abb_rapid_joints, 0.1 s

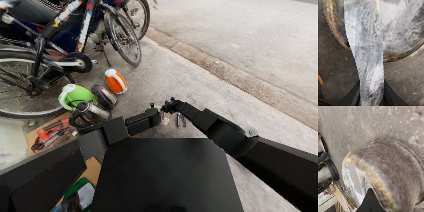R joints -28 7 49 -44 -95 -10 38, 557 11 93, 19 70 -69, -30 -63 -72, 0. L joints 27 -14 -72 80 61 64 -53, 447 67 111, 7 -1 -100, 10 -100 2, 27. Torso joints 329. Base. Camera 217 24 752, 49 1 -87, 0 -100 -1
T_ROB_R: MoveAbsJ [-28.4,6.6,49.3,-43.9,-95.3,-9.9,38.1], vmax, fine, tool0;
T_ROB_R: g_MoveTo 0.0;
T_ROB_L: MoveAbsJ [26.7,-14.3,-71.9,79.8,61.0,64.0,-53.4], vmax, fine, tool0;
T_ROB_L: g_MoveTo 26.5;
Set_torso [329.4];
Set_base [0.0,0.0,0.0];

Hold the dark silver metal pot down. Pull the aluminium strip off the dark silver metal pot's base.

T_ROB_L: MoveAbsJ [27.8,-16.6,-72.3,81.3,61.0,61.2,-54.4], vmax, fine, tool0;
T_ROB_L: g_MoveTo 12.9;
